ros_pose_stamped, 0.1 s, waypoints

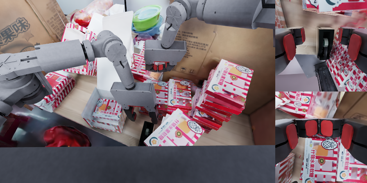R 720 -122 206, 40 -3 -92, -8 -100 -1, 1. L 435 -30 115, -5 -22 -97, -27 -94 22, 106. Base. Head 0 54. Camera 137 0 801, 58 1 -82, -1 -100 -1
right_pose: {position: {x: 0.7205, y: -0.1218, z: 0.2064}, orientation: {x: 0.978, y: -0.038, z: 0.204, w: 0.005}}
right_gripper: {position: 0.0014}
left_pose: {position: {x: 0.4354, y: -0.0297, z: 0.1146}, orientation: {x: 0.984, y: -0.141, z: -0.011, w: 0.112}}
left_gripper: {position: 0.1060}
base: {forward: 0.0000, left: 0.0000, turn_left: 0.000}
head: {pan: 0.000, tilt: 0.949}

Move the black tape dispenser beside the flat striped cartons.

right_pose: {position: {x: 0.7205, y: -0.1220, z: 0.2063}, orientation: {x: 0.978, y: -0.039, z: 0.204, w: 0.006}}
right_gripper: {position: 0.0000}
left_pose: {position: {x: 0.4346, y: -0.0331, z: 0.1037}, orientation: {x: 0.984, y: -0.138, z: -0.009, w: 0.114}}
left_gripper: {position: 0.1059}
base: {forward: -0.0001, left: 0.0001, turn_left: -0.001}
head: {pan: 0.000, tilt: 0.942}
